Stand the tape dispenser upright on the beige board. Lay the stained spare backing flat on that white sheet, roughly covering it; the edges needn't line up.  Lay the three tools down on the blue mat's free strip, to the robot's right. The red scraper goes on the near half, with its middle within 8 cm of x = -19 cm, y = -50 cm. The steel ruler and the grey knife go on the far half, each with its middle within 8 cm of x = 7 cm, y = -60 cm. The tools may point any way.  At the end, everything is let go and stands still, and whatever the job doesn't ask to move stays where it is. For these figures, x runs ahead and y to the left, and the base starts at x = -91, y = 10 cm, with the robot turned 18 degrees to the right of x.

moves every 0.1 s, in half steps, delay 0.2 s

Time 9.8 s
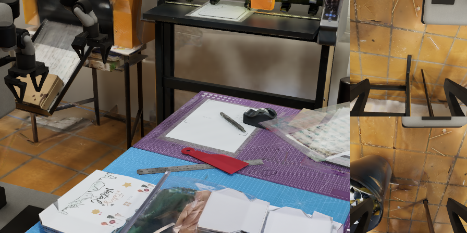C526 R391675646497600501539500592090e314617615 L430677732502600502407501536089e387603803

R497456503e501454497 L500460500e507452501
R502454499e500454496 L504456498e507454501
R501454502e502454495 L501458502e509452501
R498456505e501454497 L499458503e507452501
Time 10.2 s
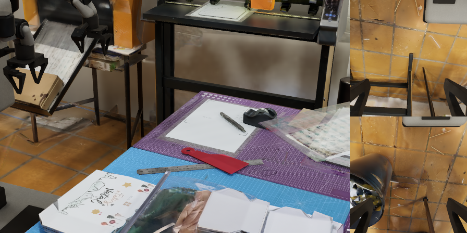C526 R391669646497600501539500592090e314611615 L430670732503600502407502536089e386597803

R501454502e500454496 L502458499e509452501
R500454500e502454495 L501460502e511450500
R499456503e500452496 L501458502e509450501
R497456503e501452497 L502456499e506452500
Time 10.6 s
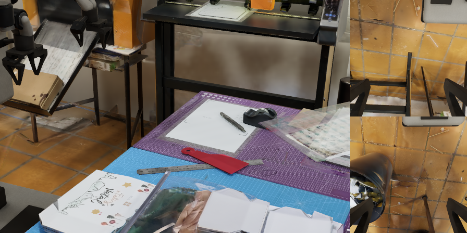C526 R391661645498600501539500592090e314604615 L430664733502600502407501536089e386590803

R503454497e500454496 L504456498e507454501
R500462500e500462496 L502464499e509460501
R497478503e501474497 L502478499e506474500
R499490503e501488497 L502492499e506486500
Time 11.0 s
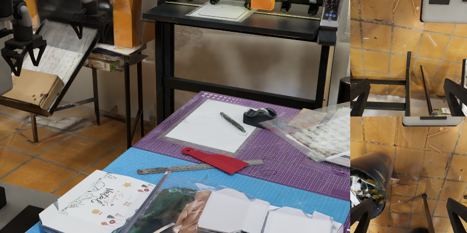C526 R391653645498600501539500592090e314596615 L429657733501600503407500536089e387583803

R501494502e501494497 L503496501e507492501
R501496502e500494496 L504496500e507494501
R499496503e500494496 Le509494501
R499496503
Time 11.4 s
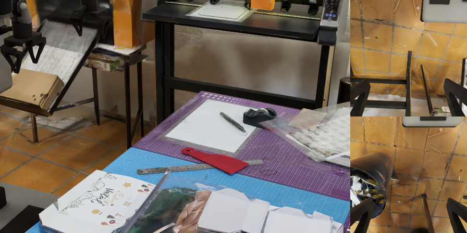C526 R391652646497600501539500592090e314594615 L429655733501600502407500536089e387581803

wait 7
B505500499
B510499499
B515499500
B518499500
B519498500
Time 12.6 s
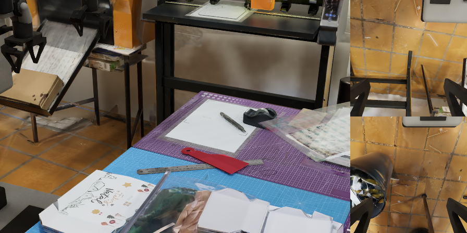C526 R392652645497600501539500592090e315594615 L431655732502600503407501536089e388581802

B519498501
B519497501
B519497500
B518497500
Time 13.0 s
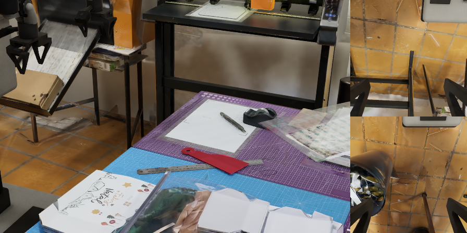C526 R396652643497600501539500592090e320594613 L435655730502600503407501536089e392581800

B518497500
B518497501
B519497501
B519497501
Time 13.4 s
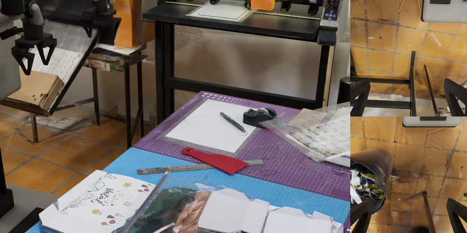C526 R401652641497600501539500592090e324594611 L439655728502600503407501536089e396581798

B519497500
B519497500
B519497500
B519497501
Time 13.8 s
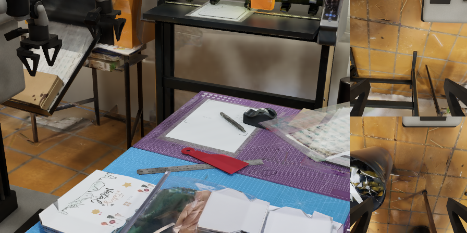C526 R405652639497600501539500592090e328594608 L444655726502600503407501536089e400581796

B519497500
B518498500
B518498500
B518498501
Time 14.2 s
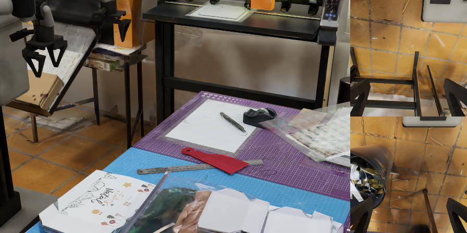C526 R409652637497600501539500592090e333594606 L448655723502600503407501536089e405581794

B519497501
B519497501
B519497500
B519497500
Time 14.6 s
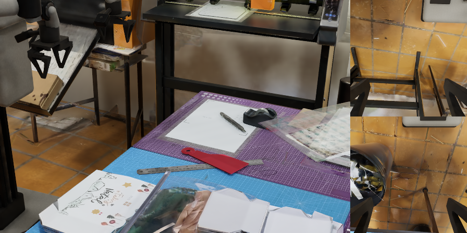C526 R414652634497600501539500592090e337594604 L452655721502600503407501536089e409581791

B519497501
B519497501
B518497501
B518497500
